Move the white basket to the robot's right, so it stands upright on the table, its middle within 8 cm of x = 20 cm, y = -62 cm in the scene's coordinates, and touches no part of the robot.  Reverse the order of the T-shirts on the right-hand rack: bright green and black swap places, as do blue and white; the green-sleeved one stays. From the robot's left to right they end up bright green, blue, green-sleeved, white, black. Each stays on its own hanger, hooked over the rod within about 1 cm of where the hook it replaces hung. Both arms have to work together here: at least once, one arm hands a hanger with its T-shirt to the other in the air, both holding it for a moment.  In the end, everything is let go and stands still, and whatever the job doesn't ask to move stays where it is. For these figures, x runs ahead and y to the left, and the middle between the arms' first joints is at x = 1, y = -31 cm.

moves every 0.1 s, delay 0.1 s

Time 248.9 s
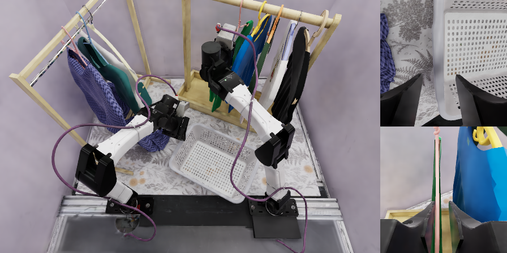C558 R535632419550501586586496450020 L484705364541586531585476453049

R475451479513496498500 L507542495499500501500
R477446480516496497500 L506537496499500502500
R485448480516498497500 L503526500
R490454479515499496500 L501518501
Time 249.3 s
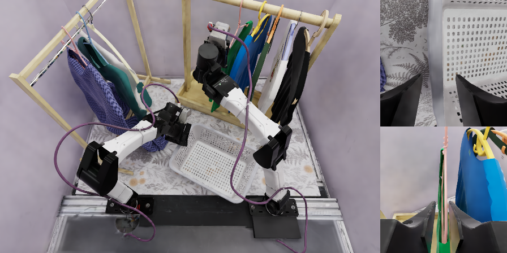C558 R528625415548494587587497452020 L486714361542586529585475453049

R497464477511496496500 L499512501
R503470475508493496500 L498512501
R523470469505488497506 L497512499
R538464465504484499506 L497511499
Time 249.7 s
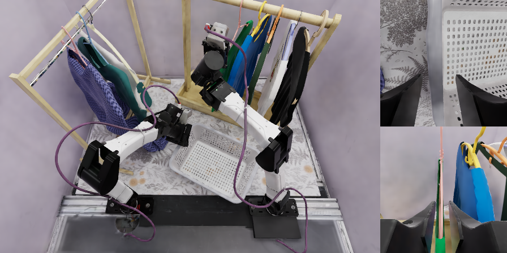C558 R529618409548486587587497451021 L487716362542586530585475453049

R546466462503479500508 L498507500
R547471464502476501500 L499504500
R541486468498475499506 L500501500500500500460
R531500472495473497500 L500500499500500500460
